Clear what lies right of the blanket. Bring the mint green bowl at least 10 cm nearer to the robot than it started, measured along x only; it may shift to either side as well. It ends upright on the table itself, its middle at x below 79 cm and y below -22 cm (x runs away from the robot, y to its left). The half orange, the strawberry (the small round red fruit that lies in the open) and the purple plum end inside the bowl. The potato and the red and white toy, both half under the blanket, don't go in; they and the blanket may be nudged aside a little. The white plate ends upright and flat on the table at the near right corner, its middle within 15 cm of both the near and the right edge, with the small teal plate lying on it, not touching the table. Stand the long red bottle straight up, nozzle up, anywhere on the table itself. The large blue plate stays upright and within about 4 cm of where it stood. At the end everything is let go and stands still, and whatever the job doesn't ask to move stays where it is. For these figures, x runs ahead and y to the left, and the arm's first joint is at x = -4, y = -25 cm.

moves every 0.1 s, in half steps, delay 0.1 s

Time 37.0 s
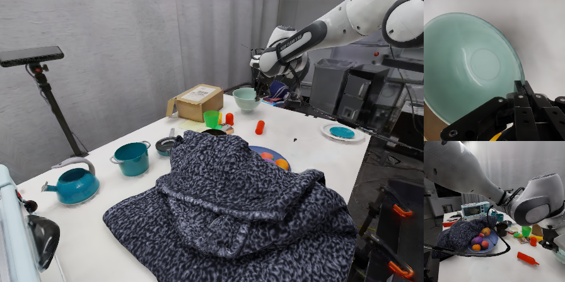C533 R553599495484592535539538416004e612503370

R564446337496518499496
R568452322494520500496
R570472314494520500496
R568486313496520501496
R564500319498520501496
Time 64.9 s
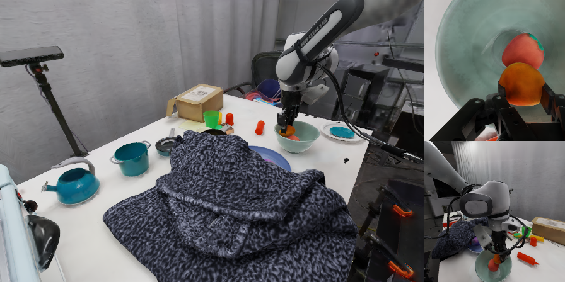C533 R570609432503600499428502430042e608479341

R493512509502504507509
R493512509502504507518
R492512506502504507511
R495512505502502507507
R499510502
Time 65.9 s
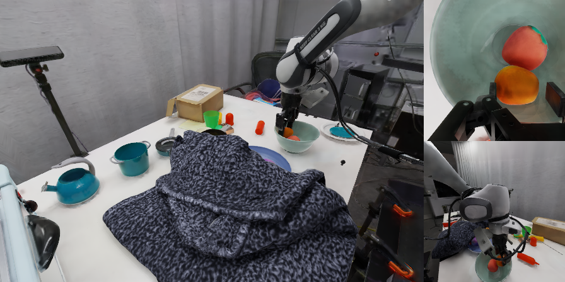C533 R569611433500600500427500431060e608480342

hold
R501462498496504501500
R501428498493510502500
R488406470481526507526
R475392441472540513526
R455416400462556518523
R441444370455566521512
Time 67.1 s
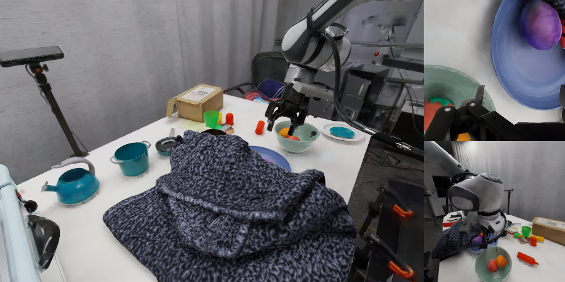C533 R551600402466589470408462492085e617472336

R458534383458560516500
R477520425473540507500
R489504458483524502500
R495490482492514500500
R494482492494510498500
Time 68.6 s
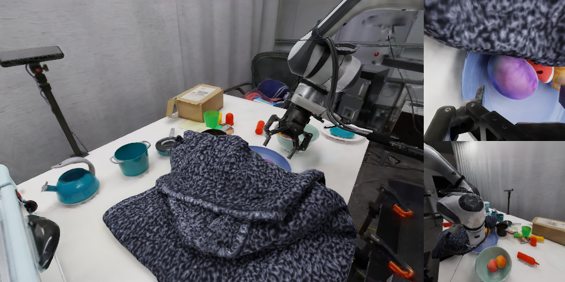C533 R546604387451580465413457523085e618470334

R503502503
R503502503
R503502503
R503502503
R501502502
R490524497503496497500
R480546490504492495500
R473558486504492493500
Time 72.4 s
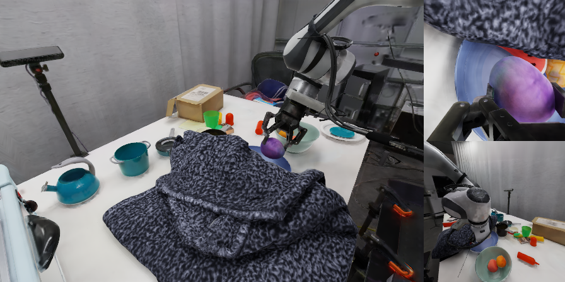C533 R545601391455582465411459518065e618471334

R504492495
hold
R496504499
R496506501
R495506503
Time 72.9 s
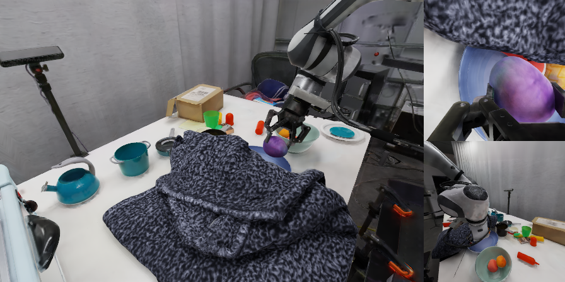C533 R546599390455582465411459518065e620469333

R496506505
R498506506
R498506506
R498506506
R498506506
R496504505
R496504505
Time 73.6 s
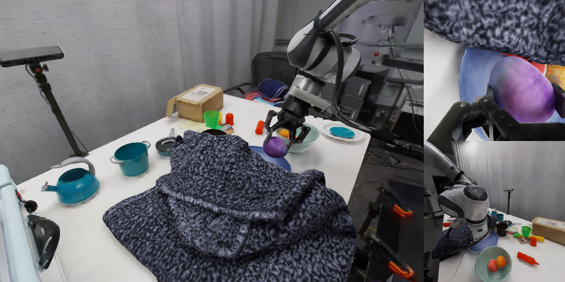C533 R546600390455582464411459518065e620470333

R496502505
R496500507
R496500507
R496500505
R497500503
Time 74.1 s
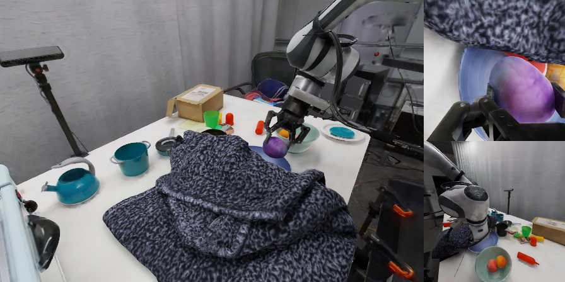C533 R545600390455582465411459518065e620470333

hold
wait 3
R517474515505508491490
R533448532507516481490
R561436558513526468490
R581428574516534463490
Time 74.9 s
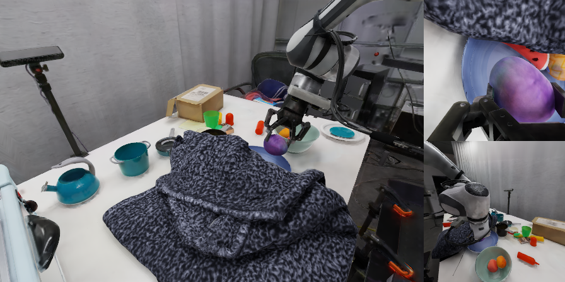C533 R549597396461587470408467522065e621469332

R598444587519536462490
R608464590517538461490
R612484591517538461490
R613494595517538459490
R610500597517538459490
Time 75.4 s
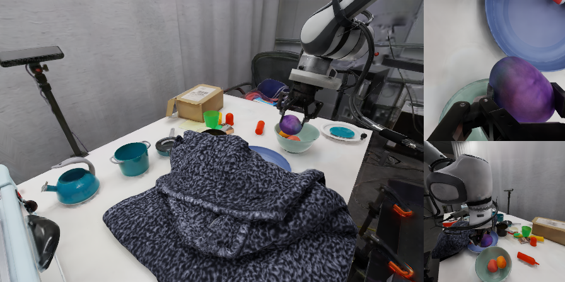C533 R565591413478597488409484538065e627467330

R609504601518538457490
R586536580513528466490
R561568558509520475490
R537584533504510485490
R524586519501506490490
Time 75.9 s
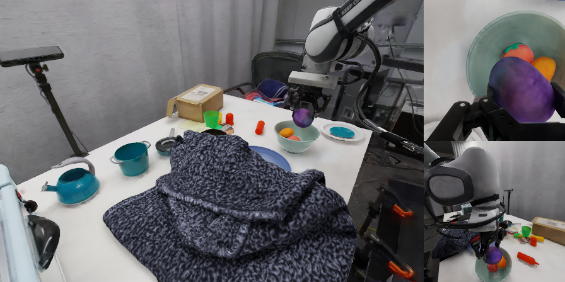C533 R581594427496600500416497554065e625468333

R513574512500504494490
R507560506
R503536503
R501520502
R501506502496500505514
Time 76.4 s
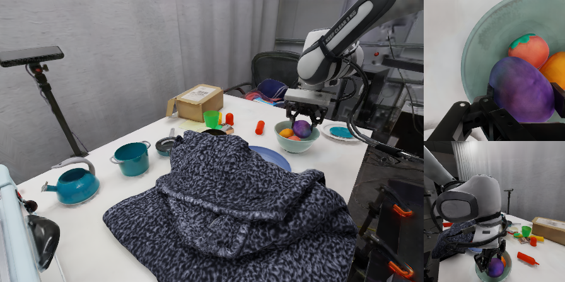C533 R583606429502600502417501555065e617473338

R502502501496500505508
R502502499495500505517
R502502499495500505510
R503502497495498503509
R503502497
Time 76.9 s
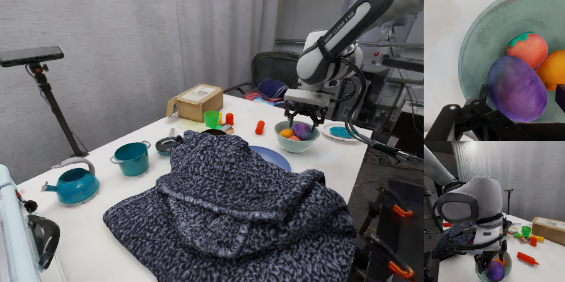C533 R583607429500600501417500556082e617473338

R502502494
R500500494
R500500494
hold
hold
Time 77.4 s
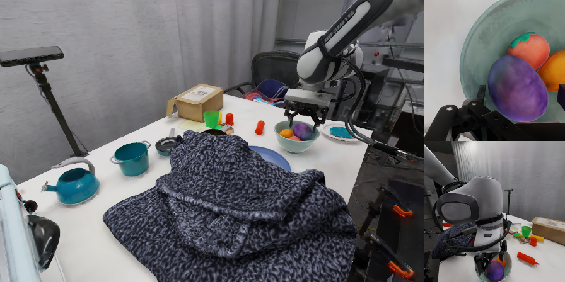C533 R583607429500600500417500555083e617473339

hold
hold
R499470502499498504500
R499440502498496508500
R488420528493492517463
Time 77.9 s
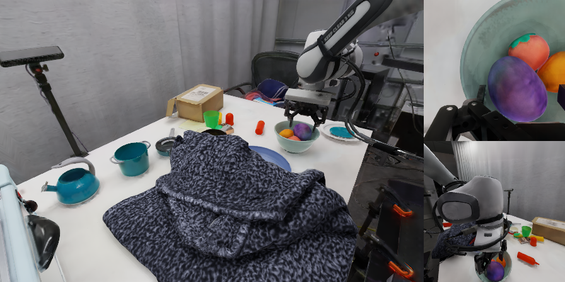C533 R583606429500600499416500555083e617473339

R480408550489490524463
R466428584488486530466
R455454610487484532476
R447486626486484529487
R441514637487484525500
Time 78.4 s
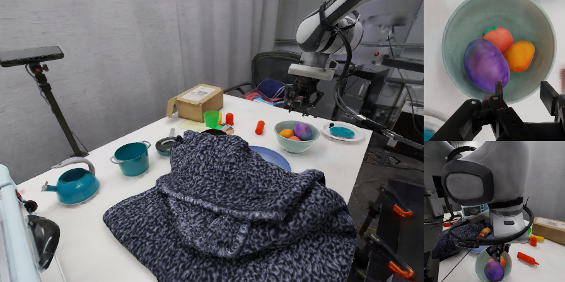C533 R576590442480597490413487548045e620476346

R438542643485482525500
R437558645485482525500
R440578641485482525500
R444590636485482525500
R451590617488484522500
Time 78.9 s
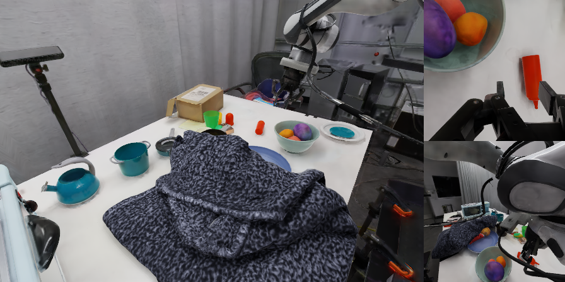C533 R567595462465591479412476541045e616493365

R458586600491486518500
R470562571495492511500
R480538544499496504500
R485520525
R486508513
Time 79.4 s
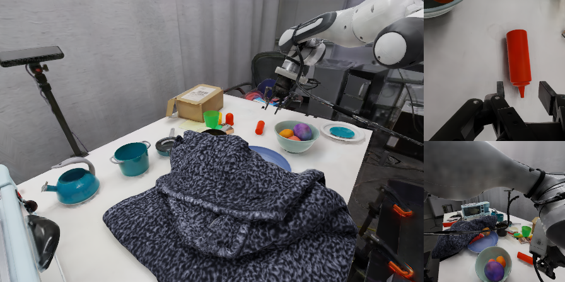C533 R562607475457585472413468536045e618518381

R490504506
R495506503
R499510502497504495500
R502512501497504495500
R504510501
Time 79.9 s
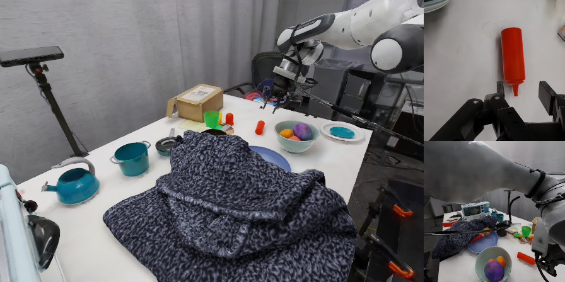C533 R560607476457586472413468536045e618521382

R504506501
R506500500
R506498500
R506498500
R506498500
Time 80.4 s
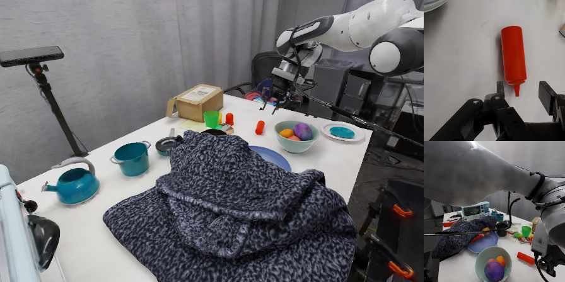C533 R560607476457586472413469537045e618522382

R504498499
R505498497
R503498497
hold
hold
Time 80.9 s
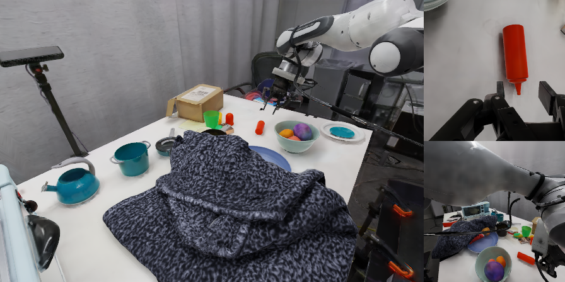C533 R561608477458586472412469537045e618522382

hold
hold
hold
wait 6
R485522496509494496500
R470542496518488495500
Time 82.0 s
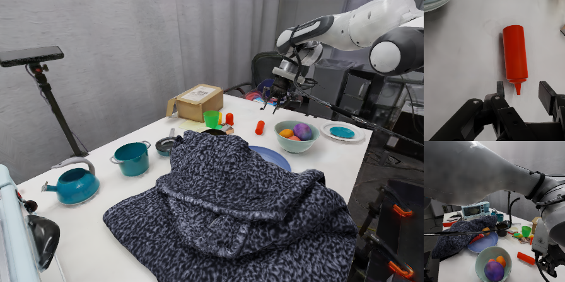C533 R561607476458586471412470537045e617522382

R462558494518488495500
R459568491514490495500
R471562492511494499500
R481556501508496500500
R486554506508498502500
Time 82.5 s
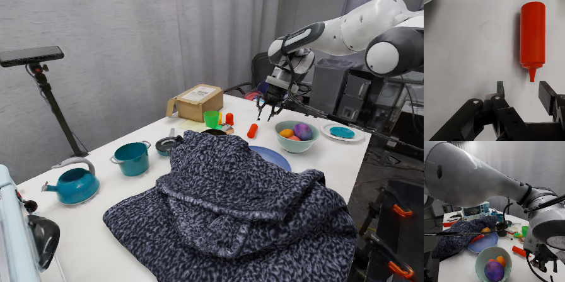C533 R555615473462589474410471532045e613522380

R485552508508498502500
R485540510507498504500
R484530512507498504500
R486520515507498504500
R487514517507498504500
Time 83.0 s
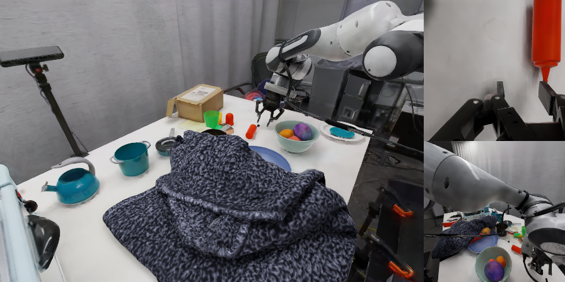C533 R554621471463589474409472531045e612523380

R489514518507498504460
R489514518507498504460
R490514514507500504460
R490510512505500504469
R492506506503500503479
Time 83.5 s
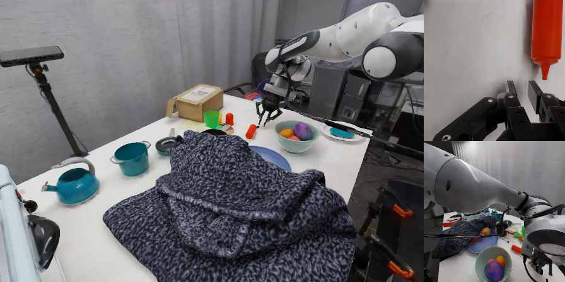C533 R554622473463590476409471530016e612524380

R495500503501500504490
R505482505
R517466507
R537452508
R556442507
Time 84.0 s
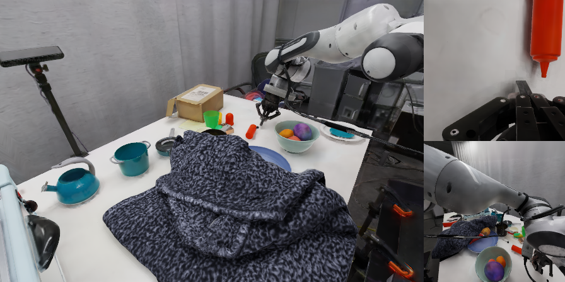C533 R554622474462590477409469529000e612524380

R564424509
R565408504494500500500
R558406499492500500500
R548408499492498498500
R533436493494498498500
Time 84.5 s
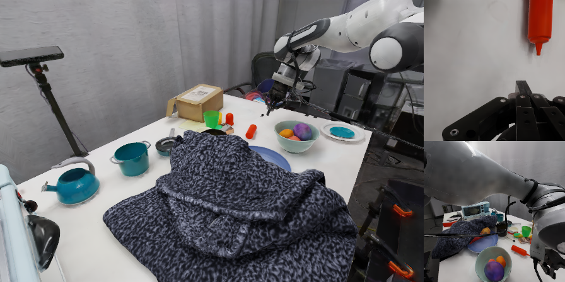C533 R563609480460589479411467530000e616519380

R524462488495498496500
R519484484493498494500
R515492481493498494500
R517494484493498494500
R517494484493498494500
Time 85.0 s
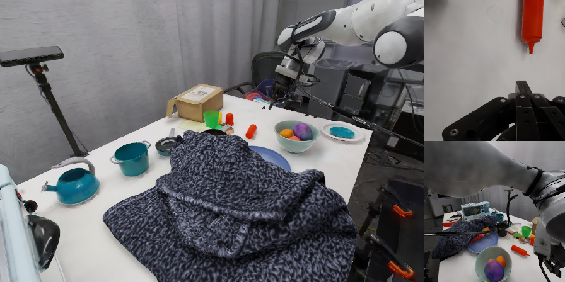C533 R564605480459589478411466530000e618517380

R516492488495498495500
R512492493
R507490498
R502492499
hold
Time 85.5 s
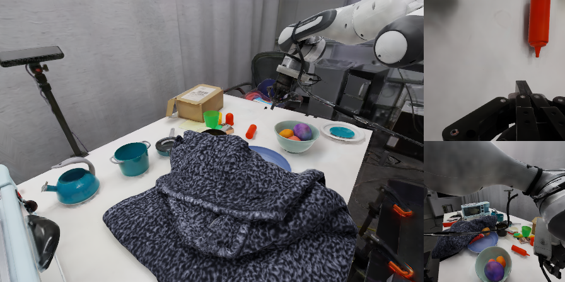C533 R566604478462589476410469529000e618517380

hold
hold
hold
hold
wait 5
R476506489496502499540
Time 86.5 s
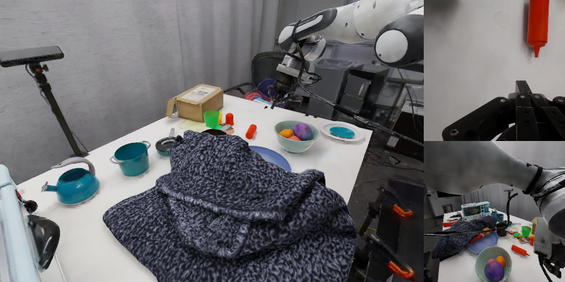C533 R566604478462589476410469530000e618516380

R454510479492504498540
R426516467488504497540
R405520459487504496532
R408522466489504495522
R420522474491502495512
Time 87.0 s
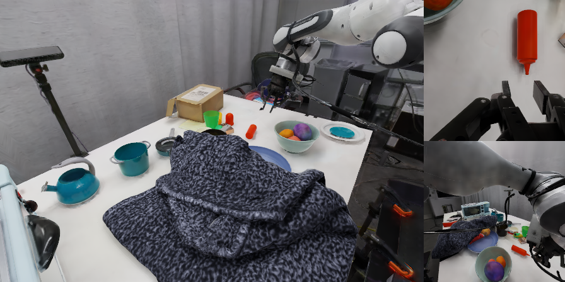C533 R556605472461588471410472534038e616518380

R449518490
R475512501
R491508510
R497504510
R497502510
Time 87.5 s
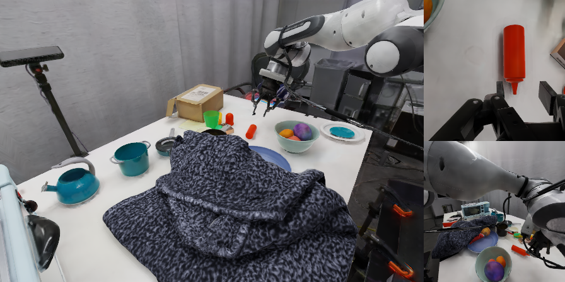C533 R548607469462587468410474536045e613522380

R497502510
R498504508
R498506506
R499506504
hold
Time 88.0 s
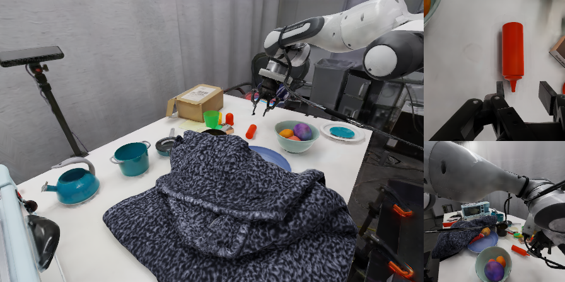C533 R548607470463587469410474536045e613524380

hold
hold
R501496498
R502496499
R503498497
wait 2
R501498496
R501498496
R493520488
R484542481
R476560475
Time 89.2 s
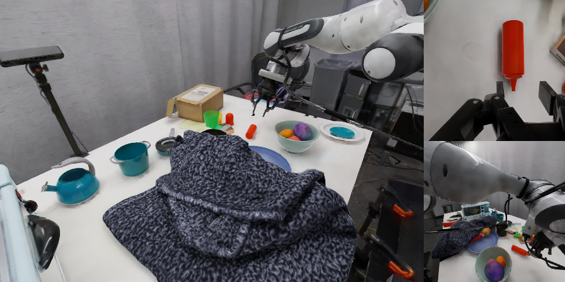C533 R548608470463587468410475536045e613525380

R468570474
R466566480
R469558485505502504500
R472550490505502504500
R473544493505500505500
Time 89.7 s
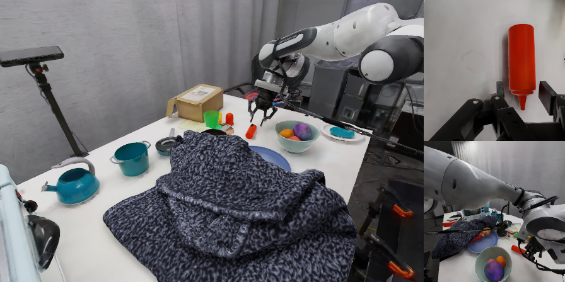C533 R545618465465588467410477536045e610526379

R478532498505500505500
R481522501505500505500
R484516504507500506500
R486510506506500508500
R486510505504500507460
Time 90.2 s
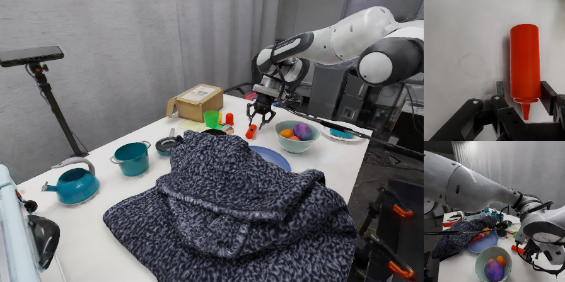C533 R544622464465588467410478536045e609527379

R486508505504500507460
R487506503502500507460
R489506501503500505467
R494506500501500502468
R498506499499500502468
